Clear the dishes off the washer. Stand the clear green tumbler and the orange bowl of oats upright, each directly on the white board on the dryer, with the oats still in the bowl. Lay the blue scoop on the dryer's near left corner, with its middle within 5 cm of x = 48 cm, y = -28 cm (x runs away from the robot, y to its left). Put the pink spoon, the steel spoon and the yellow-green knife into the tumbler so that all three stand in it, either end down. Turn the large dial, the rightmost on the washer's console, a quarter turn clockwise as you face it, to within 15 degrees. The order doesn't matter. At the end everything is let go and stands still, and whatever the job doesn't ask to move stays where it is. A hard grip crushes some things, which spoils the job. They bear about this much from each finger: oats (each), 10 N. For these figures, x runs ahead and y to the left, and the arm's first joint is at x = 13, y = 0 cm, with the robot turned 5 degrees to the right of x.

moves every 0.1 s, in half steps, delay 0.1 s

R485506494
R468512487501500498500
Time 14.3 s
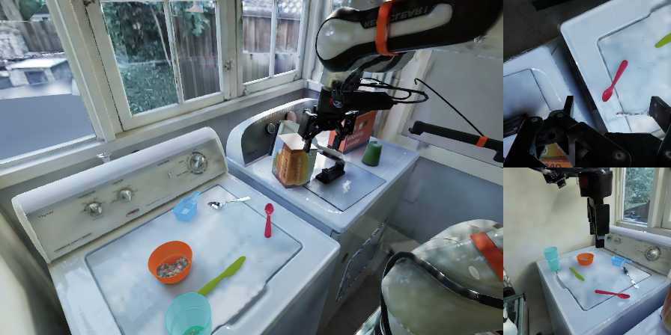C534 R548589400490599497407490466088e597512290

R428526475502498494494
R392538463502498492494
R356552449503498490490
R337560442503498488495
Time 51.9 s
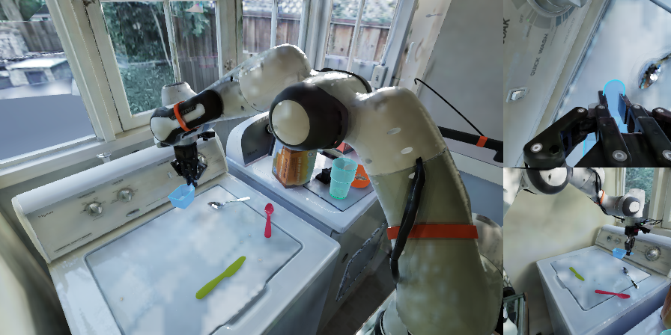C534 R450641433503600496593496464019e534540358

R500504500
R500504500
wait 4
R516502500500504500490
R534502497502510501490
R579500490502526501490
R618496484502540501490
R664488475502560501490
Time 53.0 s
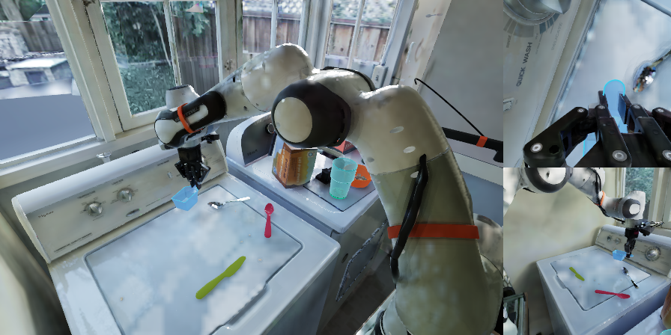C534 R455643433503600496591495458019e536538358

R691484466503574503490
R706482456503586503490
R708482448503594503490
R703482444503598505490
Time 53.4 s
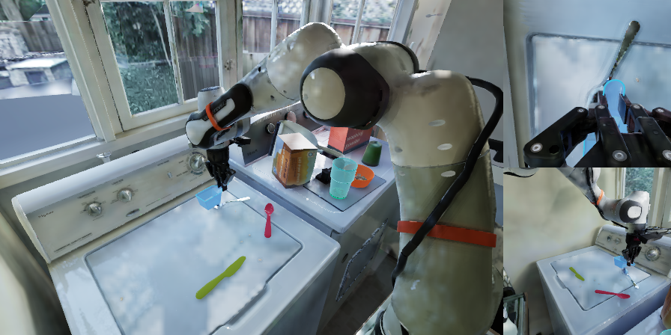C534 R484644433504600496566495425019e548526351

R693482444505598505490
R686484446505600505490
R679484448505600505490
R676486452505600505490
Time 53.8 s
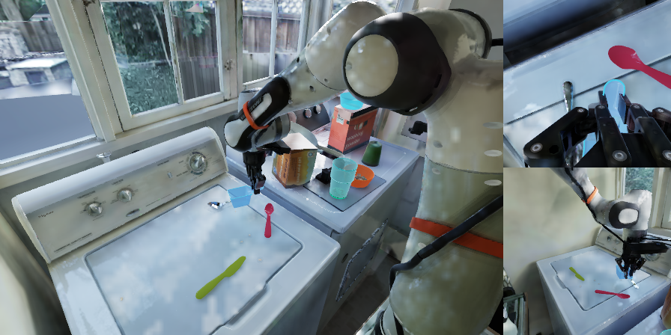C534 R513644428504600496523496403019e560516342

R675486456507600506490
R679486459507600506490
R683486460507600506490
R686486461507596504490
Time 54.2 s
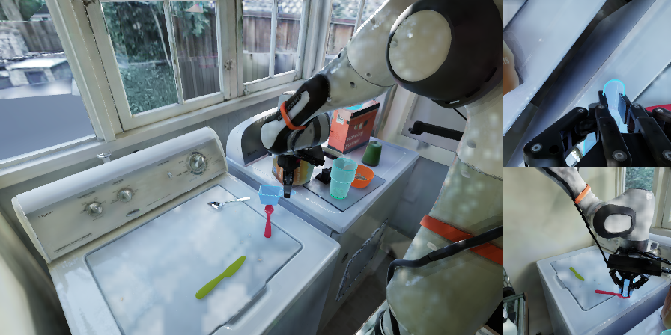C534 R540644423502600496474497404019e571511334

R688486461508592502490
R673498465508582502490
R658510467508574502490
R614534477508550502490
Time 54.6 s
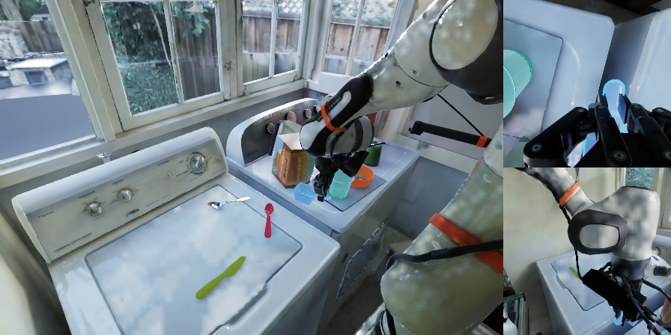C534 R568645419501600497435499424019e580509328

R577552483506530502490
R537550491506514502490
R515546498504508501490
R505534505503506503490
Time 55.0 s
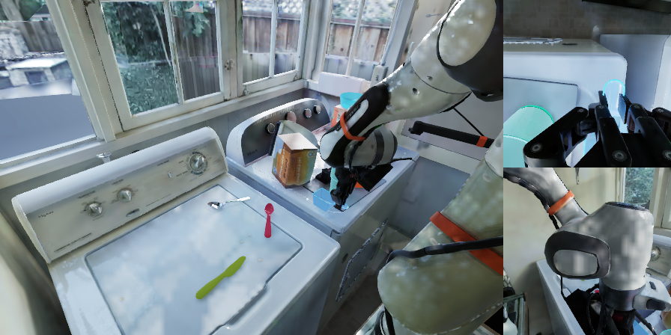C534 R578652416501600499427500431019e581509328

R502524509
R501516511
R499512510
R499510510
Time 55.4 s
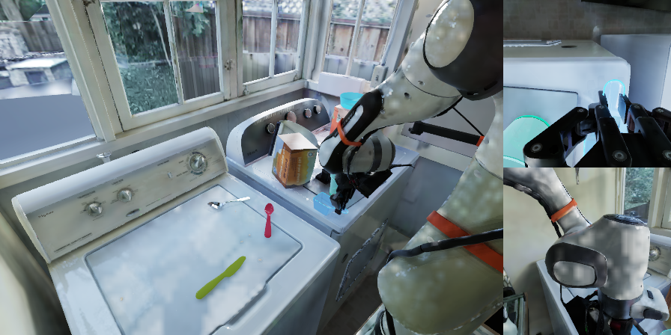C534 R578655416501600499426500433019e580510331

R500510508
R498510506
R498508506
R499508504
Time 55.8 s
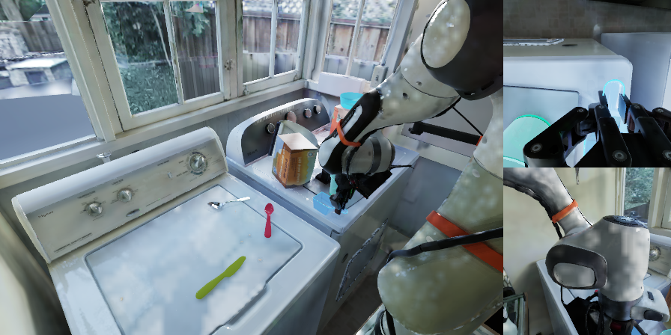C534 R578655416501600500426500433019e580510332

R499508504
R499508504
R501508504
R501506502
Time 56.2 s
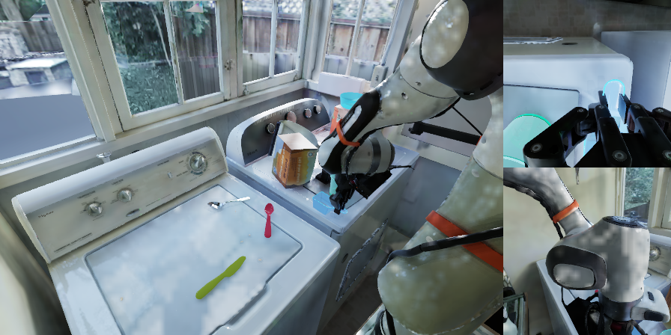C534 R578656417500600500426500433019e580510332

R502506501
R502506501
R502506501
R502506499499500498530
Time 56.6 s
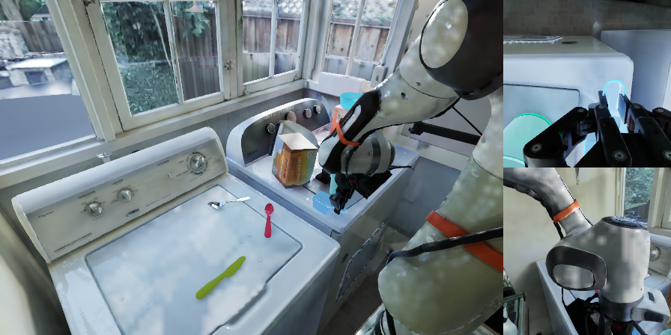C534 R578656417499600501426500433019e580510332

R502506499499500498530
R502504499499500498530
R501500502500500500528
R503478505502500501518
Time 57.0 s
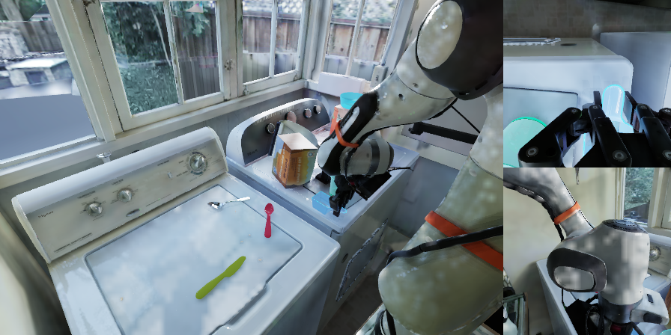C534 R578658416500600499426499432040e579510333

R502460507502500501508
R487420509502498501500
R471386509500494500500
R419394518499476502500
